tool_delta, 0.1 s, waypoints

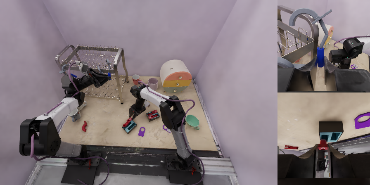R -53 729 361, -24 94 -23, 70 0 -72, 22. L -192 449 491, 85 -18 49, 46 -15 -87, 15. Camera 801, -1 78 63, 100 1 0

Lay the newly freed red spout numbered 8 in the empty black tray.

R499502498500500500490 L500500500500500499485
